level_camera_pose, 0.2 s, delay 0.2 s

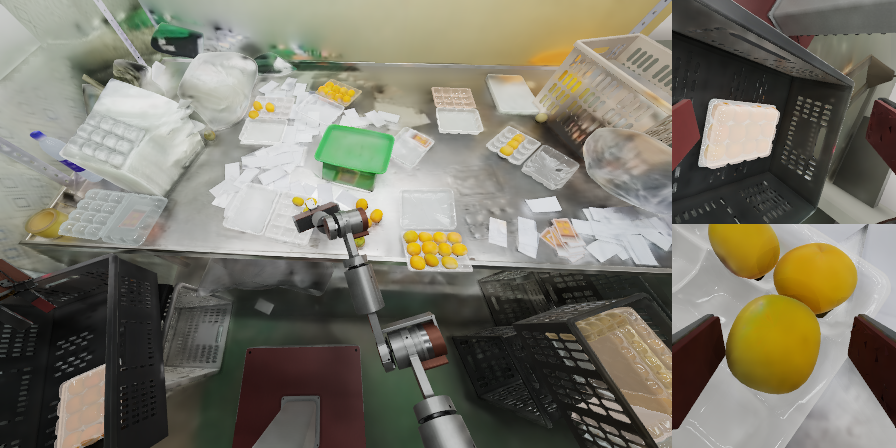R -100 723 427, -28 74 61, 91 1 42, 63. L -767 597 48, 51 70 -50, 49 -72 -50, 84. Camera 764, 0 89 46, 100 0 0
R475681357472574561591501542063 L308649262551570450549428450084

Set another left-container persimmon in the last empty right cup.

R475681357472574561591501542054
